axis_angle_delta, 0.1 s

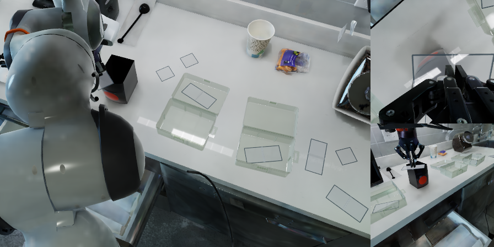R 560 160 144, -1 3 -100, 80 60 1, 6. Camera -1 -151 962, 45 4 -89, 9 -100 0

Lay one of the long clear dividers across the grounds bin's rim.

position: -0.3 -0.5 0.6; rotation: -0.81 -0.40 -0.43 2.4; gripper: 0.0
